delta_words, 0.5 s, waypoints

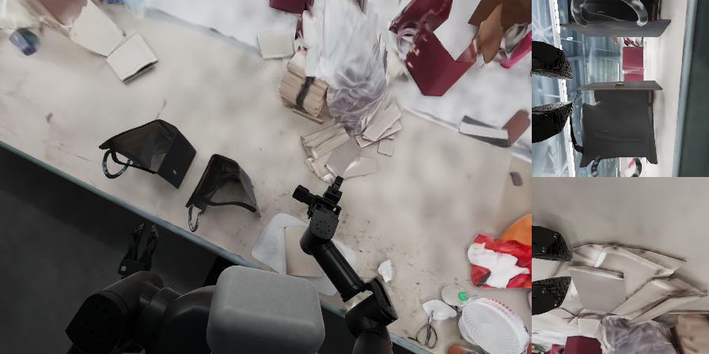R 291 1093 350, 39 58 71, 29 -81 51, 19. L -399 965 143, 18 0 98, -98 0 18, 27. Camera 1117, 0 95 32, 100 0 0

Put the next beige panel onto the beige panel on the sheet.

R down 9 tipaway 0 open 1 L right 0 tipaway 0 open 1
